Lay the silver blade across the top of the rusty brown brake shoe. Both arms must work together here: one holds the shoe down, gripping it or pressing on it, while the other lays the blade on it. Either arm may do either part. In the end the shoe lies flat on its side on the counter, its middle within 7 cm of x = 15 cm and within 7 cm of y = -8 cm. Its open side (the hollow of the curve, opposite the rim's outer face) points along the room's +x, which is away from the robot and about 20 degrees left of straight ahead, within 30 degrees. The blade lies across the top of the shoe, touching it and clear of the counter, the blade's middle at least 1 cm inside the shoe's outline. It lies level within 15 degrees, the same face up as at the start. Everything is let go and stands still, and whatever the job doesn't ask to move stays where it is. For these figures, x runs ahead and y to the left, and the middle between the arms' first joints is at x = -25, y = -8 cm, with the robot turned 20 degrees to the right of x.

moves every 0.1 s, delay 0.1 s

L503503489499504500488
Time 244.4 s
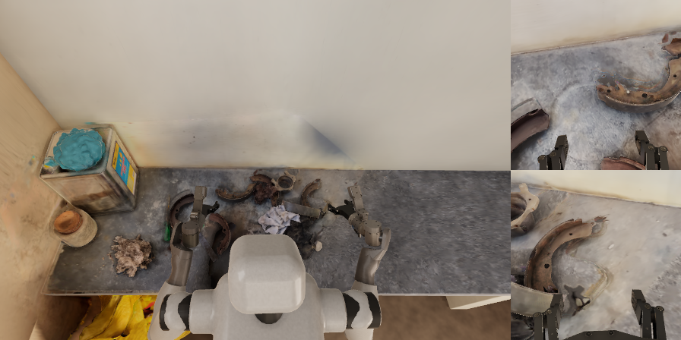C557 R588784389480561577597501524072e583772266 L446784390510558581599500488072e420772265

L505506477498508500488
L507511460497513501492
L509515449496517502500e451461458
L509518443495519503500e450451459
L509518443495519503500
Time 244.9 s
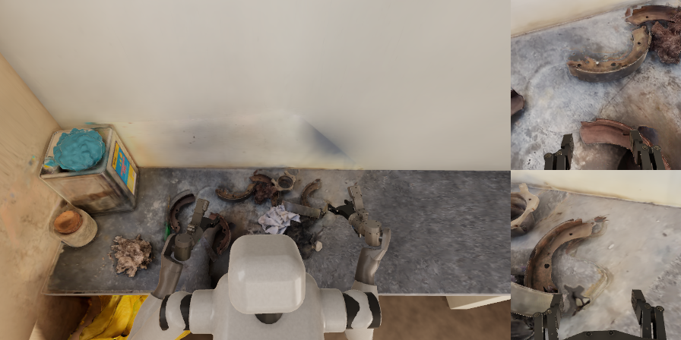C557 R588784389480561577597501524072e583772266 L451789373527562574594499467061e406761252

L509518443496518503500
L509519442496518504500
L508517448495517503500
L507514456496514503500
L504511469498511502500
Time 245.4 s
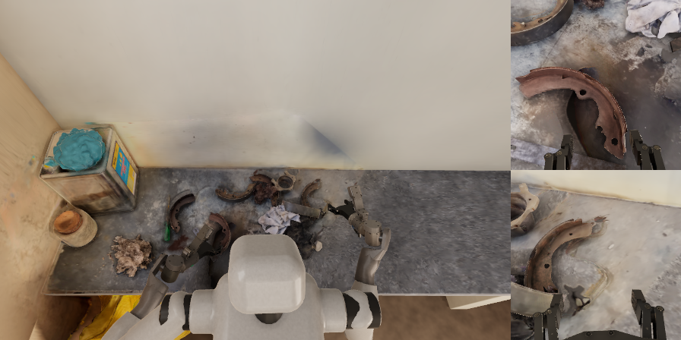C557 R588784389480561577597501524072e583772266 L456796346546567558579500438061e392738238

L503508481498506501500e480466513
L500502494e486480512
L500501498
hold
hold
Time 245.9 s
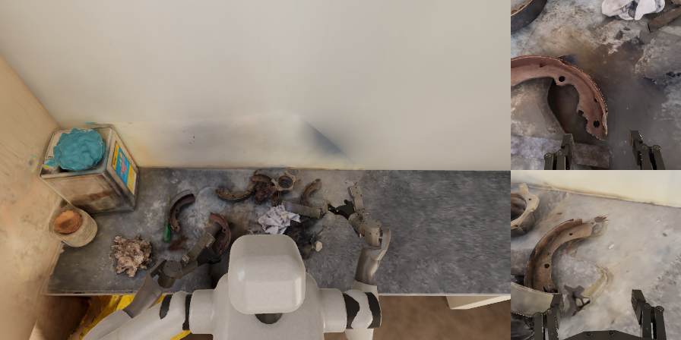C557 R588784389480561577597501524072e583772266 L457799340549568554574499433061e385726241

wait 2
L504505506500501500490
L508511512499502501490
L508518515499503501493
L508521514500503501500
L505522510
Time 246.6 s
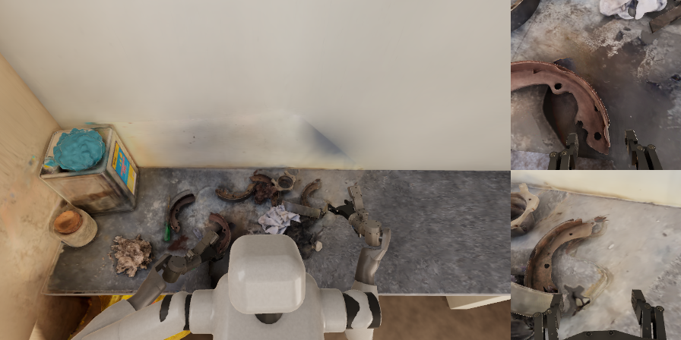C557 R588784389480561577597501524072e583772266 L460804344551569551572499430051e383729249

L503520506
L502516503
L501512501
L500506500
L500502500
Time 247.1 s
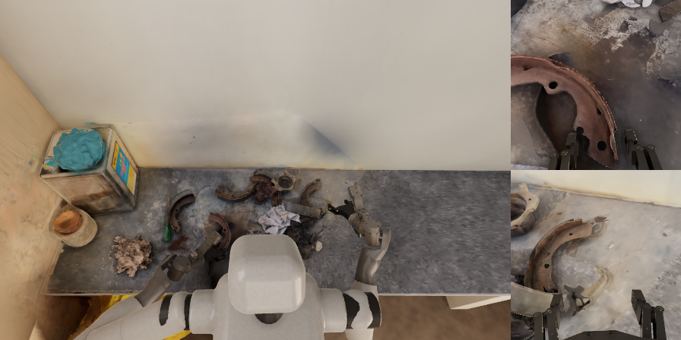C557 R588784389480561577597501524072e583772266 L461812347551569551571500430051e384735253

hold
hold
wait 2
L500501500500500500460
L500501500500500500460
L500501499500500500462
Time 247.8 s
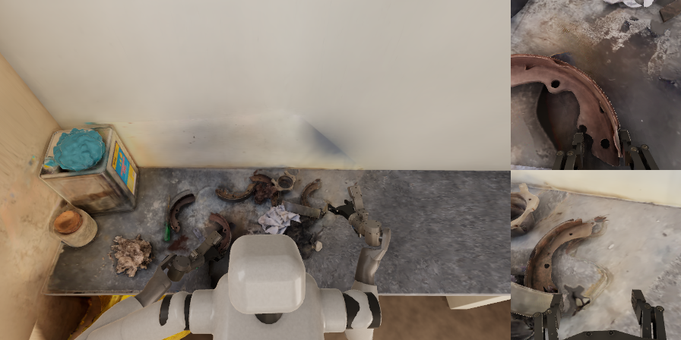C557 R588784389480561577597501524072e583772266 L461812347551569551571500430036e384736253

L500501499500500500467
L500501499499500500467
L499501499499500500467
L499500501500506500490
L499499503500512500490
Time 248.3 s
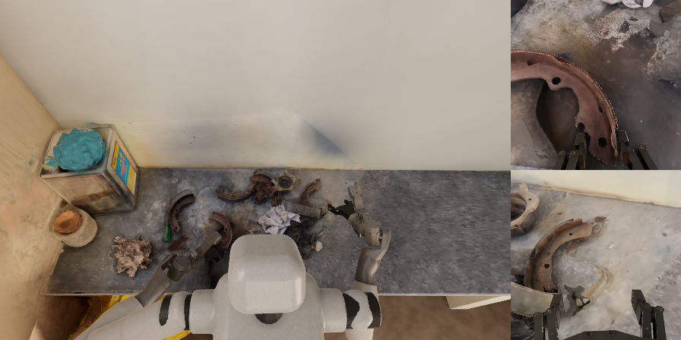C557 R588784389480561577597501524072e583772266 L462812347552569550570499429034e384736254

L496499508500521501490
L494499513501527501490
L491499519501527501490
L490499522501527501490
L490499526502527501490
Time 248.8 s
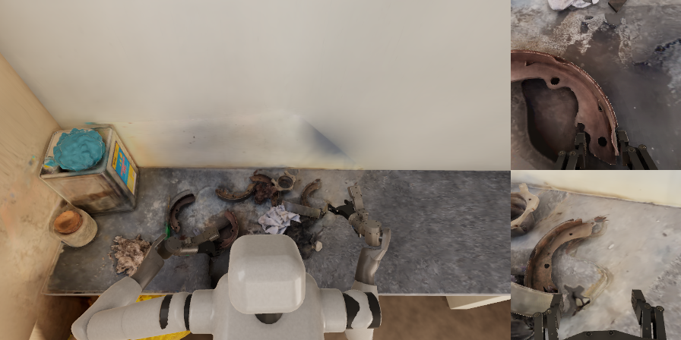C557 R588784389480561577597501524072e583772266 L461812348568569526537498407034e382736265

L491498528502526501490
L500500500500500500490
L500500500500500500490
L502502482498512500490
L500500500500504500490
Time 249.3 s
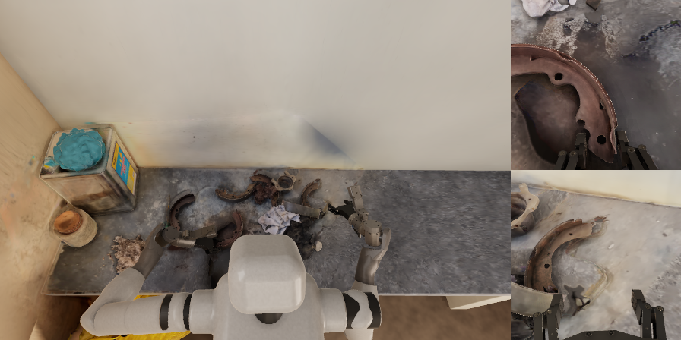C557 R588784389480561577597501524072e583772266 L460812349572569509515497401033e384740272

L499499503
L499499503
L499497503502498501490
L499494504503496502490
L498495508502502501490
L499496512502509500490
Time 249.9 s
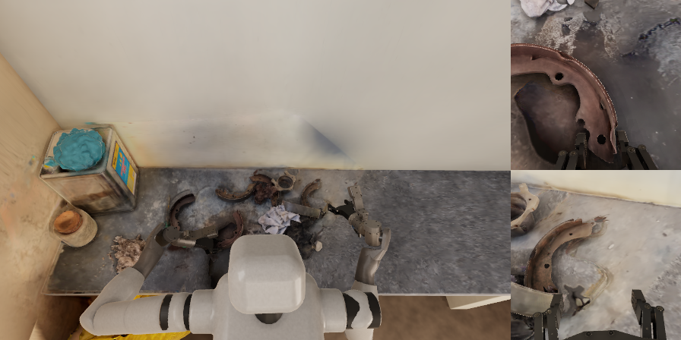C557 R588784389480561577597501524072e583772266 L460812350571570510515499401033e385740273

L498496520502514499490
L497496524501518499490
L497495528501518499490
L497495529502517499490e514497550
R489500499499498500460 L497495527502518499490e506472558
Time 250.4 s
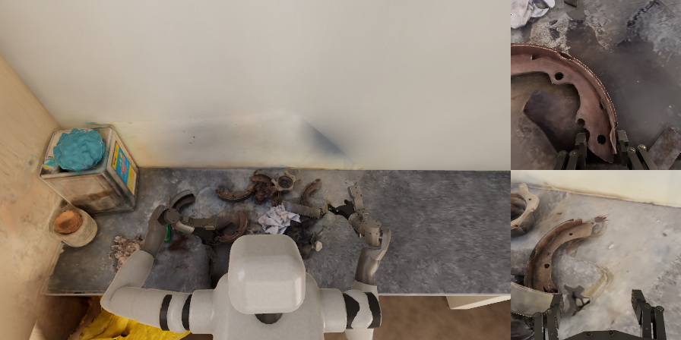C557 R588784389480561577597501524072e583772266 L458812358571569489486499401033e391746289

R478500498499496500460 L493496526501519501490
R468500498499494499460e492502501 L493497522501514502490
R464501496498494499460e491503501 L494497517502509502490
R462499497499494500471 L495498512501508501490
R463499498499493500489 L497499507501505500490e508482520
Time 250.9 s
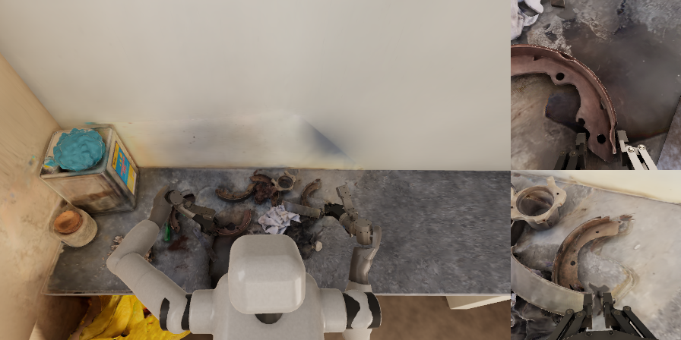C557 R577785388476563573595501530011e581772266 L456811366567569473463500407033e395733311

R463501497498493499500 L498501504
R464500497498494499500 L499503502
R463500497499494499500 L501501502500500500518
R463501498499493499500 L501500502500499500518e501491505
R463501497499493499500 L501500501500499500515e500488506
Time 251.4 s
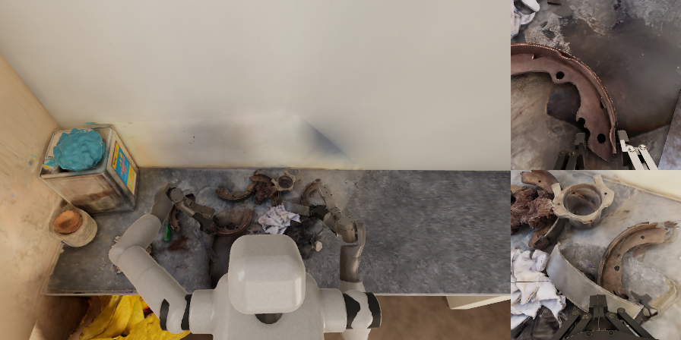C557 R557786386468566568591501542000e579773268 L456812368566569471459500409041e397729317

R464501497499494499500e489503507 L499492501
R462501497499494500500e487503508 L500486501
R462500498499493500500 L500483502
R464501498498493499500 L496479503501502500500
R464503497498494499500 L492475504501503500500e496480503
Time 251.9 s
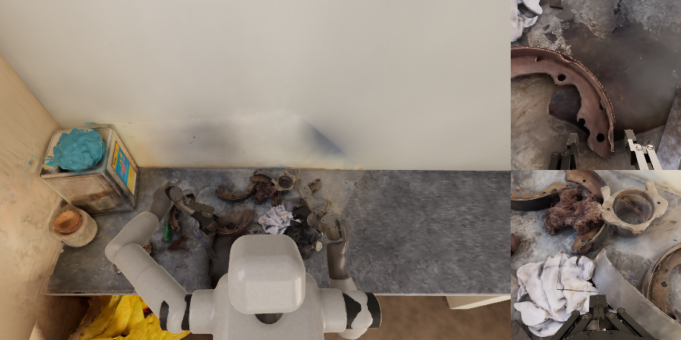C557 R540787384462568563586501551000e576774271 L455809367565570471459499409050e396725317

R464504497499494499500e486502509 L490474506501502500500e497474505
R463506497499493499500e484503508 L483484503502507503500
R462506497498493499500 L481490501503511504500
R464507497498494499500 L479493502503512505500
R465508498499494499500 L479494502503512505500
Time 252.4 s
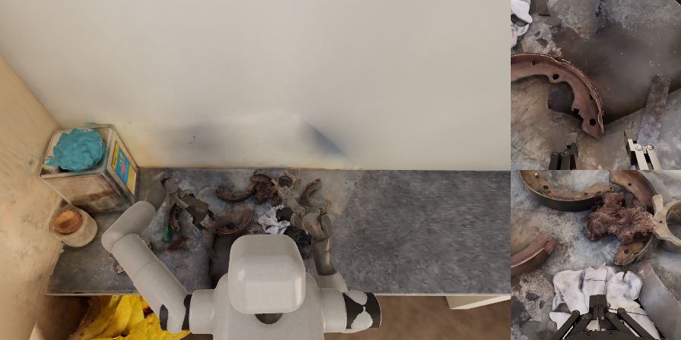C557 R520790382457571555579500561000e570775276 L448800368560572465448501414050e398711323

R465510497499494499500 L478496501503512505500
R467510497499494499500 L480497501503512504500
R479506498499496499500 L487498501502507503500
R484505499499497499500 L488499500502507503500
R483506499500497499500e488500502 L488498500502509502500
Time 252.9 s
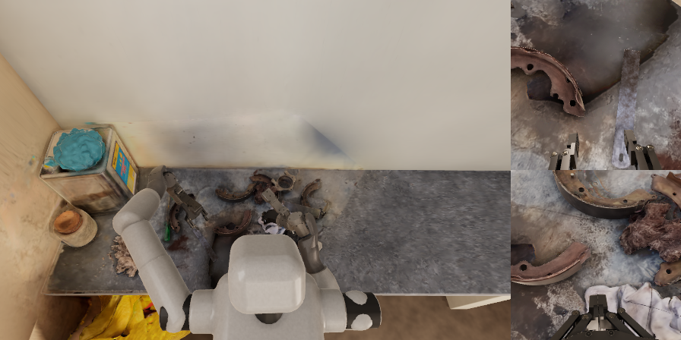C557 R505794380454573550573500568000e565775279 L439799368548577458434500425050e407701330

R483506499e488501501 L489498501502508502500
R485505498499498501500 L491497501501506501500
R489505498499498500500 L494498501501505501500
R491503499499498500500 L494498501500505500500
R493503500 L494498501500506500500
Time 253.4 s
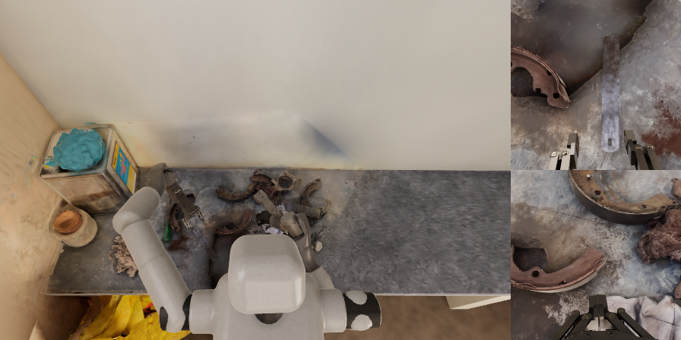C557 R499797380452574548571500571000e562775280 L434799368540581456426501433050e408700330

R494502500500499499500 L494498501500505500500
R493502499 L495498501500505500500
R493502500500498500500 L495498501500505501500
R494502500 L495498502500504500500
R497501500 L498498501
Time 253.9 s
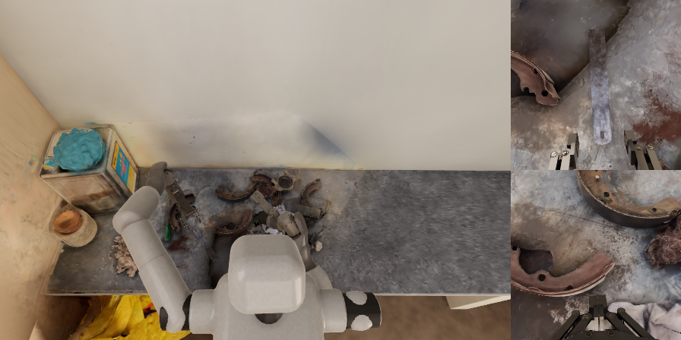C557 R496798380452574547569500572000e561775281 L431799368535582455421500439050e408700330

hold
hold
hold
R495504504 L505508494500500500495
R491507507 L510517487500500500495
R488511510500499500500 L516527481
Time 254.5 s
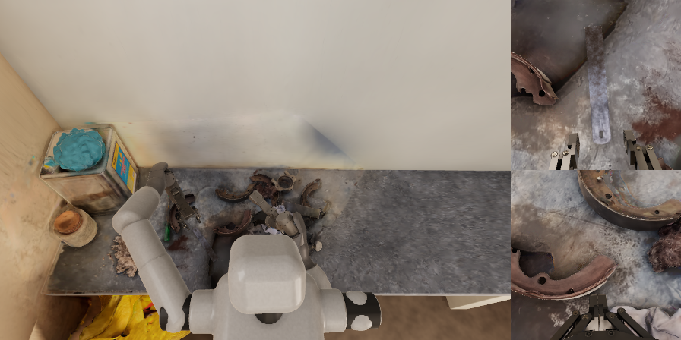C557 R494799381451574546569500573000e559775282 L431801367534583456420501441047e407700330

R487515512500498500500 L517535477e486521491
R492514508 L513528482e485524491
R497510504 L512517492500498497500
R499507502 L507510499
R500506500e506500503 L503507499
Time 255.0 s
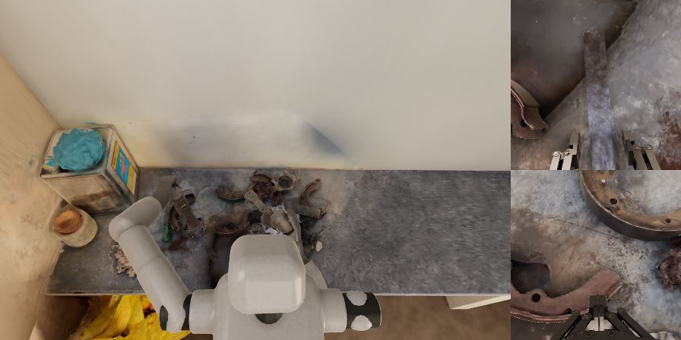C557 R490804384451574546567500574000e556774284 L436813360534583456420501440045e403707327

R501506500e508500503 L502505500e496513496
R502507500 L502505500e496514496
R500503500 L503504500
R501503499 L502504500
R500500500 L500500500500500500500
